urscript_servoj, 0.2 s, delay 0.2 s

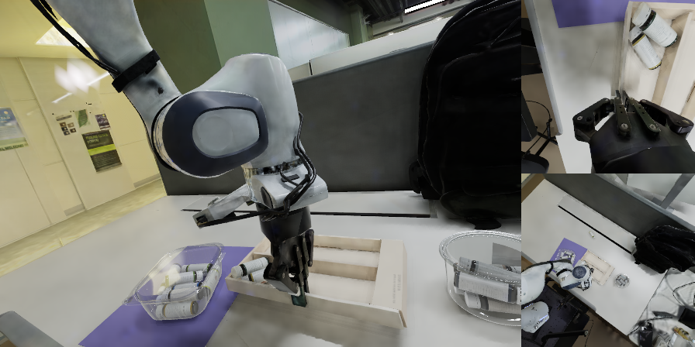R joints -5 24 -13 -139 15 159 58, 442 -169 54, -4 0 -100, 100 -1 -4, 5. Camera 154 -334 341, 82 52 -24, 48 -85 -22
servoj([-0.0944, 0.4170, -0.2198, -2.4236, 0.2623, 2.7750, 1.0188])
rq_move(239)

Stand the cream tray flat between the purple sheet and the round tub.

servoj([-0.1233, 0.4693, -0.1769, -2.4099, 0.3105, 2.8464, 0.9872])
rq_move(255)
